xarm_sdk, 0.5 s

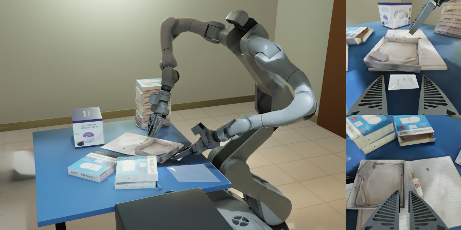R 441 -123 77, 42 27 -87, 55 -83 1, 23. L 344 48 17, 53 -62 -58, -76 -66 0, 92. Camera 970 1691 872, -32 -88 -34, -94 34 0
right.set_servo_cartesian([440.5, -123.1, 77.4, 179.6, -29.9, 33.8])
right.set_gripper_position(162)
left.set_servo_cartesian([343.9, 48.4, 16.9, 179.8, -54.6, -48.9])
left.set_gripper_position(655)

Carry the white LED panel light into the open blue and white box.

right.set_servo_cartesian([440.5, -123.3, 77.3, 179.6, -29.9, 33.8])
right.set_gripper_position(159)
left.set_servo_cartesian([346.0, 47.4, 17.9, 180.0, -54.9, -49.0])
left.set_gripper_position(560)
